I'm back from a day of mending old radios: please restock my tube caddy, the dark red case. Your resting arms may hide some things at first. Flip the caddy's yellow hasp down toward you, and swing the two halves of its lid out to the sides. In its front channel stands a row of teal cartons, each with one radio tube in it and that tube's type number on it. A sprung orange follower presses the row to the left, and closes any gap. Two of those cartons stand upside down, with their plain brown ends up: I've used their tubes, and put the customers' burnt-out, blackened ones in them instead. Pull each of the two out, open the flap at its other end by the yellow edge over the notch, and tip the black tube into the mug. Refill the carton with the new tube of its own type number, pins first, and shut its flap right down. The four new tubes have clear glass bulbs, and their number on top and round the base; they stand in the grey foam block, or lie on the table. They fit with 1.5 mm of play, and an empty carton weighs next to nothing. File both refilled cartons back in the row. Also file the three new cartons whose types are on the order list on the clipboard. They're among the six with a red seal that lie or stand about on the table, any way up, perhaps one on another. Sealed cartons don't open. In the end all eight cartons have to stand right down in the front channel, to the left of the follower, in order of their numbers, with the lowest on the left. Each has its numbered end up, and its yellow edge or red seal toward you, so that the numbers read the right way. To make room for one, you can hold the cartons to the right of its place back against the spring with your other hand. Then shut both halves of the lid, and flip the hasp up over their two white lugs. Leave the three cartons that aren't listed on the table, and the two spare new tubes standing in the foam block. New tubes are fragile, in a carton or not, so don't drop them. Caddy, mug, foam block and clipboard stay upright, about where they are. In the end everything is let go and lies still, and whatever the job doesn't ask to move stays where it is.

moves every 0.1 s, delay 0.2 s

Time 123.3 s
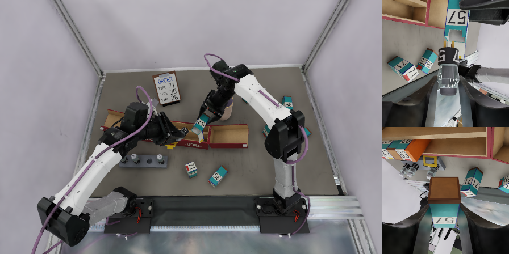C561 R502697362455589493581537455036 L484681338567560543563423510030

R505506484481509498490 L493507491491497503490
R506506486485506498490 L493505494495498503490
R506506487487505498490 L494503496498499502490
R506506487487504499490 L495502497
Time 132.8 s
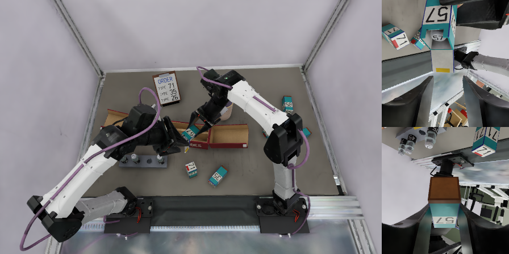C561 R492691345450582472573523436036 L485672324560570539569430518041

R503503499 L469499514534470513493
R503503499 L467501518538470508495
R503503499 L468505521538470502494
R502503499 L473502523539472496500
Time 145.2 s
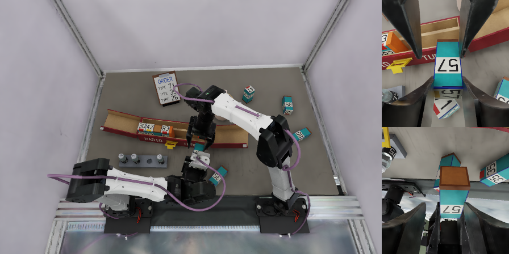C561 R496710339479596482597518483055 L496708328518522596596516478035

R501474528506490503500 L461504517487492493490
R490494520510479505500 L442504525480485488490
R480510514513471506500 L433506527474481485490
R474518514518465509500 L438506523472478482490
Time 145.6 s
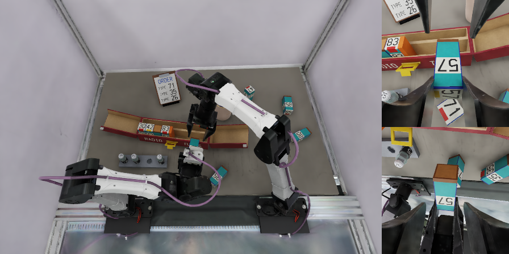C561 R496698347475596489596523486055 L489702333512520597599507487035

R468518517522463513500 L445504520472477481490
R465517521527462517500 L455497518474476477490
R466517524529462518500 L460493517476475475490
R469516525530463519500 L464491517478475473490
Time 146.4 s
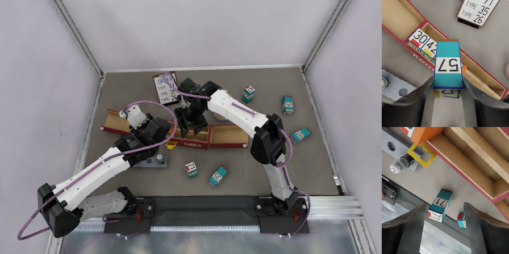C561 R486709356460592504580533549056 L452689354471550582581466549035

R455497524538463525500 L487495528482478463490
R453497522537464524500 L498504530480482460490
R451494520536466524500 L507511532477485457490
R452490517534469523500 L523529530472490456490
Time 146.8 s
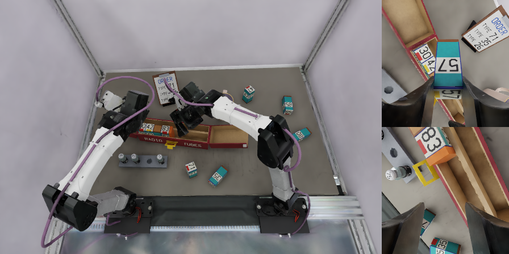C561 R479712362443581514556526578060 L440682365464565567550453573035

R453489514531472522500 L534541526468494456490
R456489511527475519500 L544548515467499460490
R459491508525478517500 L547547507469501464490
R468495505518483513500 L539529498477501473490
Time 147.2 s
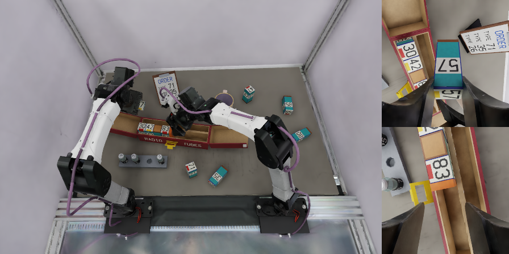C561 R469713366428568517532511594060 L439687379480586547524458588035

R476502500512487509500 L530512493485500480490
R482505498507490506500 L521500492492499485490
R485507497505492505500 L516496493494499488490
R487508496503493504500 L514497493494499489490
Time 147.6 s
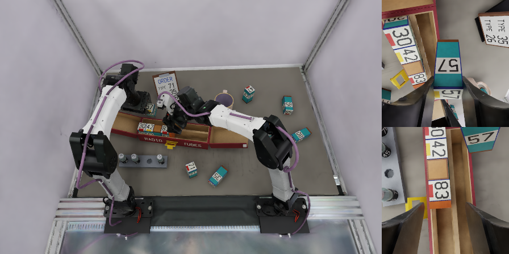C561 R463709369420558518521499598060 L446697381496595530518472594035

R488509495502494504500 L513497493495499490490
R490508496502495503500 L512499495495499491490
R492504497502496502500 L509502496496500493490
R495498500502498502500 L507502497497500495490
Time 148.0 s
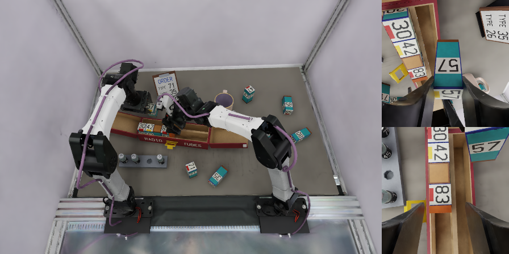C561 R462711368419556516517498598060 L447696380499596528516472595035

R497495502 L504502499498500497490
R499495502 L502502500
R500497502
R501498501
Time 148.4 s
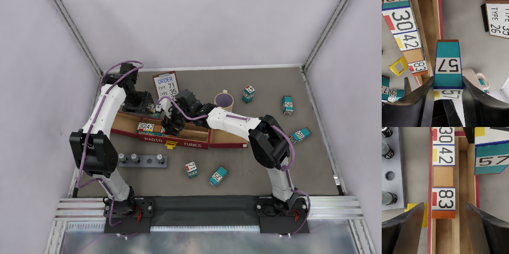C561 R460711367417554514514496599060 L449696379504597525514475596035

R501498501
R501498501
R501498501
R501498501
R501498501
R501498501
R501498501
R501498501
R501498501
R497509501
R494519501
R491528501499501500500
R489537500
R492534498
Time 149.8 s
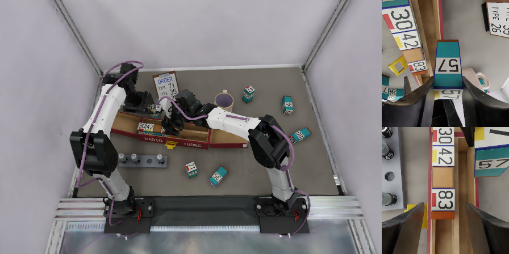C561 R459712368417554514514496599060 L449696379505597525514475596035

R496525497
R498515498
R499509499
R499510498
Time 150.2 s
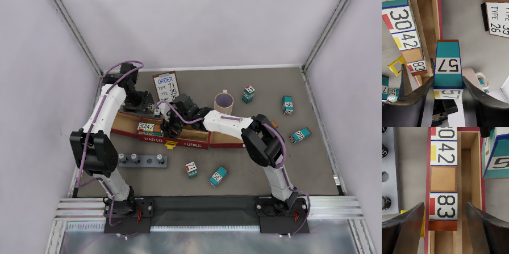C561 R457719368417554513514497599060 L449696380505597525514475596035

R500511498
R500510498499502499464
R500509498499501499464
R500506499499501499475
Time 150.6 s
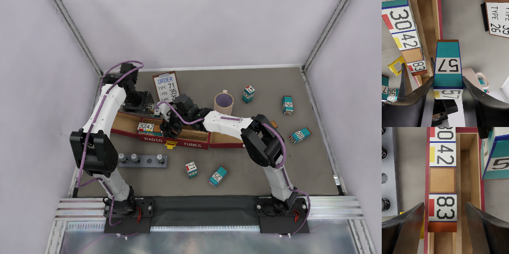C561 R457719368417554514515496599055 L449696380505597525514475596035

R500505500499500499489
R500505500499500499489
R500504500500500499489
R500504500
R500505500
R506505501
R512506502
R522506500
R533506499
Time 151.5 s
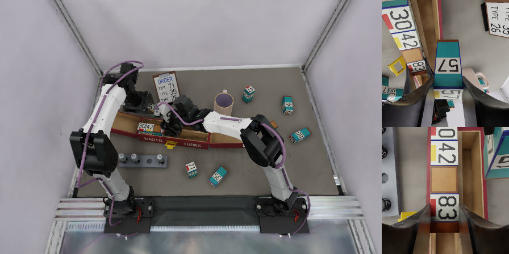C561 R457720367417554514515497599036 L449696380505597525514475596035

R541506495498500497490 L511499494498499500490
R548506494497500495490 L523498488496498500490
R551506492496500494490 L533497482499498499490
R551505490496500494490 L540496477502499498490
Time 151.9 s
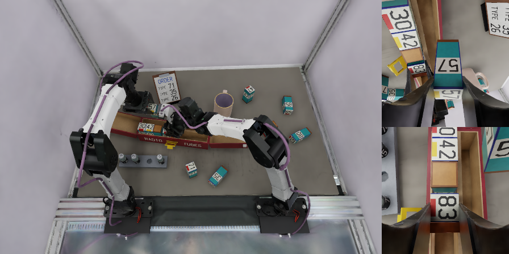C561 R460719367414549516515495599036 L450696380505597525513475596035

R541505492496500493490 L537495475502499499490
R531505494496500493490 L532491476502499500490
R522505495496499493490 L520489487
R520505495496499494490 L510494492
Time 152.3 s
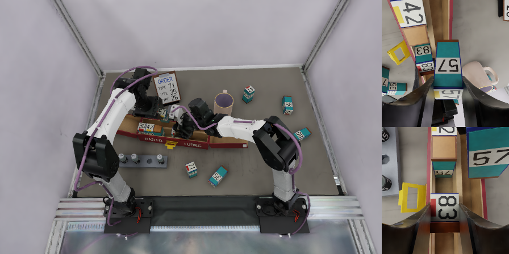C561 R469719365414549516516495599036 L461697373506597523515476596035

R520505495496499494490 L501496495
R520505495496499494490 L498497496
R518505495496500494490 L499496495
R514505496496500495490 L499496495
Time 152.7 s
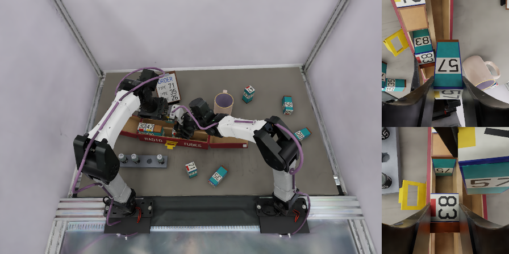C561 R470719365415550516515495599036 L466696372506597525514475596035

R509505497497500496490 L499497495
R505504497498500497490 L499497495
R503504498 L499500496
R501504498 L500502497
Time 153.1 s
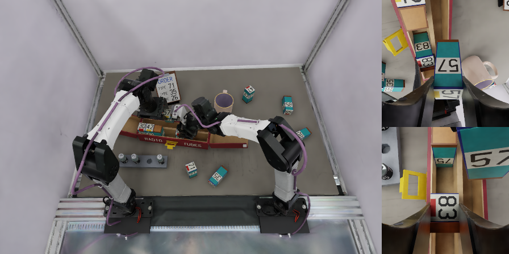C561 R473720365416553515515496599036 L465695372505596526513474596035

R501503499 L500503498
R501503499 L500502499
R501502499
R500502499
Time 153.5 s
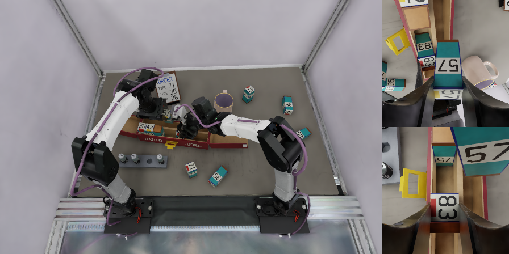C561 R473720365417553514515496599036 L465694371505597525513474596035

R501502499
R500502499
R500502499
R500502499
R500502499
R500502499
R500501499 L500510495
R501500500 L500519489
R501499500 L500526484
R501498500500500500490 L502521486503501499490
R500498500 L503516491506500498490
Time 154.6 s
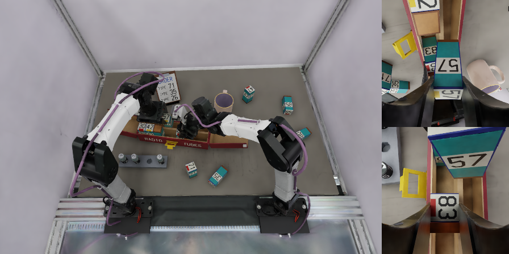C561 R474720365417553514515496599036 L464700367504598521514479597035

R500498501 L503515494507500498490
R500498500 L503509499506499498490
R500498501 L503503503505500499490
R500498500 L503498504503500499490
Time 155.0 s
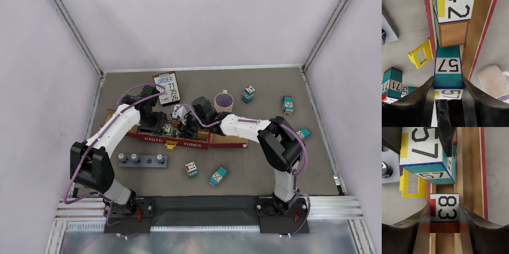C561 R474720365417554514515496599036 L464708361504598521514479597035

R500498500 L503498503
R500498501 L502498503
L502498503
L501499496
L499500489
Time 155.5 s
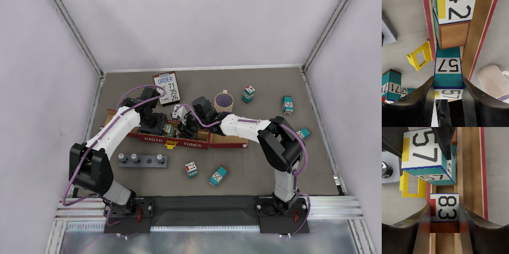C561 R474720365417554514515496599036 L464708361504597523514477596035

R500498501 L498500482
L497501477
L498506482494500501490
R500498501 L498512487487500502490
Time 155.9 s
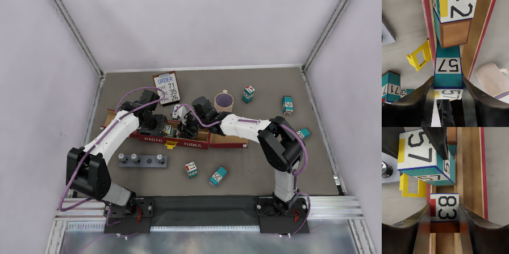C561 R474720365417554514515497599036 L464708360505596528514472595035

R499498501 L499516493481501503490
L499516497478501504490
L499513498477501504490
R499498501 L498510499477501503490
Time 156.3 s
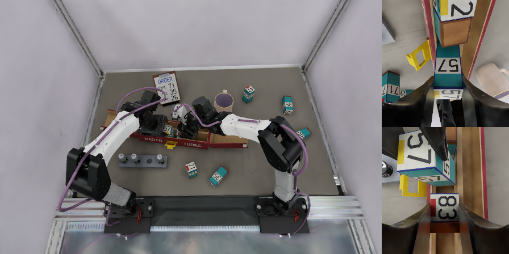C561 R474720365417554514515497599036 L465709361504597525514474596035

R499498501 L498513501479501503490
L499514502482501502490
R499498501 L499516503487501501490
R499498501 L499516504490501500490
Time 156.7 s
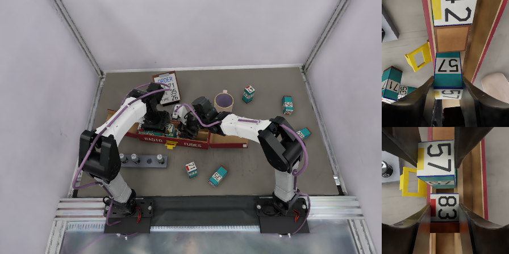C561 R474720365417554514515497599036 L466712364501600508514492599035

L498517503494501500490
L499518502496501499490
L500513502498502498490
L499510500498501499490
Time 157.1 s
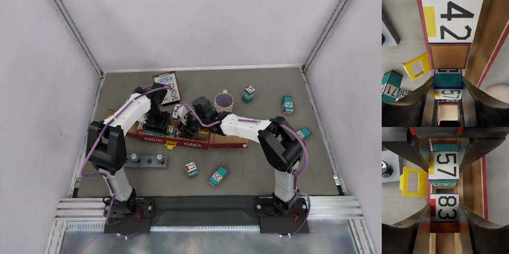C561 R474720365417554514515497599036 L465717365499600501513500599035

L499508500497501499490
L499506500497501499490
L499506500497501499490
L499506500497501499490
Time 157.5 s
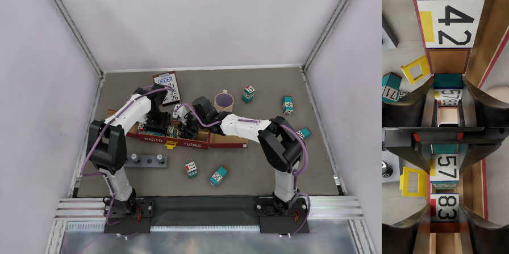C561 R474720365417554514515497599036 L466719365499600501514499599035

L499505500497501499490
L499503499
hold
hold
hold
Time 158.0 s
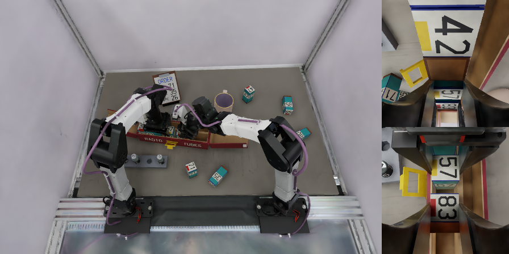C561 R474720365417554514515497599036 L465720365500600499514501599035

hold
L500498500500500500523
L500496500500500500523
L500496500500500500520
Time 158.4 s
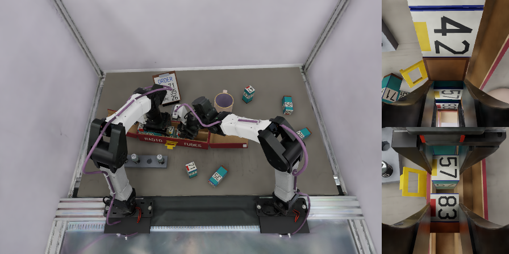C561 R474720365417554514515497599036 L465720365500600499515501599036

L500496500
R494500501 L497483500
R488501502 L494470501
R482501503 L489458501
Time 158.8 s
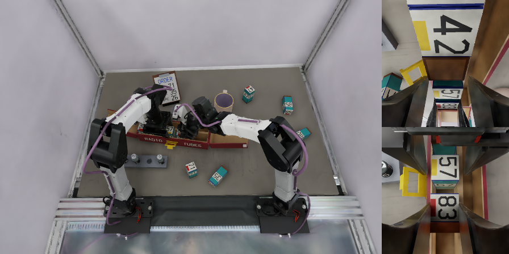C561 R474720365417554514515497599036 L465720365500600499515501599057

R476502504 L484454499
R475503506501500501527 L474461495
R476503506501501502527 L467467493497500502500
R481502505501501502523 L473478491497501502500
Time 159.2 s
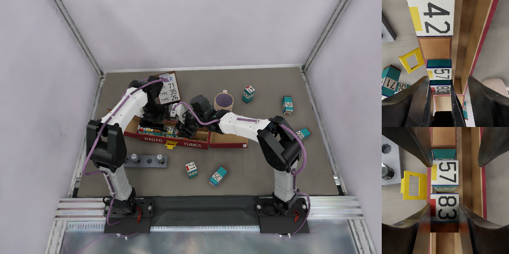C561 R472719365418555513515498599037 L463710369501600501514499599057

R482502502501500503500 L484484491
R485486500502499504500 L495489491
R488471499502498504500 L499490492
R490455498502498505500 L500490494
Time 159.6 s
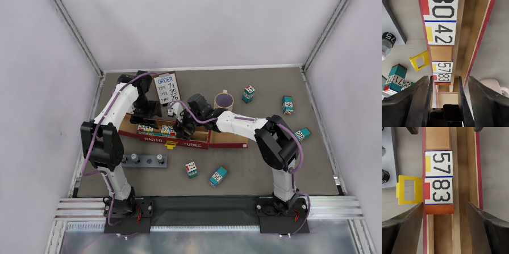C561 R471719367420558515517498599062 L456706369500600498513502599057

R493441499503498506500 L500490495
R510437496503500509500 L496497496503500513500
R526440494502502511500 L492504498505500525500
R536454490499503512500 L488511499508500534505
